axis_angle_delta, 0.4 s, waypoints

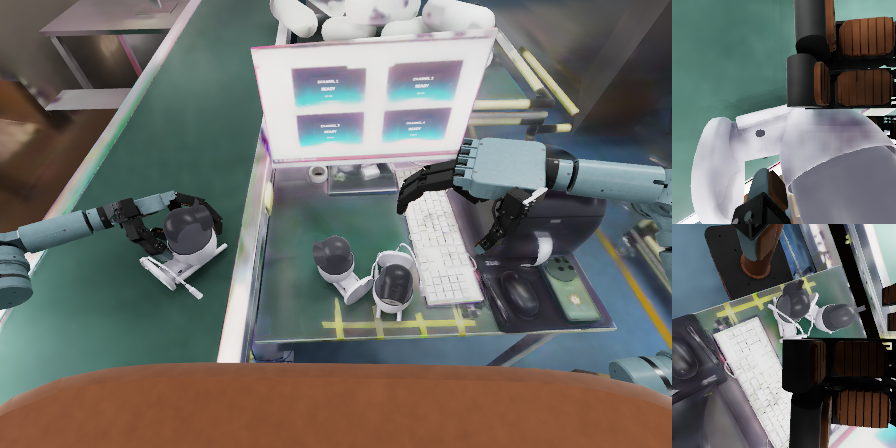R 391 -187 274, -17 -1 -99, -71 -69 13, 123, tips -78 -50 122, -114 -187 106, -92 -203 100, -14 -81 60, 5 -91 51. L 414 306 176, -61 -38 -70, 76 -53 -37, 82, tips -68 65 112, -94 165 114, -68 172 112, -12 82 61, 8 91 52. Base. Camera 62 3 692, 62 2 -79, 1 -100 -1

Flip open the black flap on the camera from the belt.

right position: 0.0 -0.4 -0.1; gripper: 12.3; thumb: 0.0 -0.1 0.0; middle: 0.0 0.0 0.0; ring: 0.0 0.0 0.0; little: 0.0 0.0 0.0
left position: 0.0 0.0 -0.1; gripper: 3.6; thumb: -0.1 0.0 0.0; index: 0.0 0.1 0.0; middle: 0.0 0.0 0.0; ring: 0.0 0.0 0.0; little: 0.0 0.0 0.0
base: 0.0 0.0 0.0
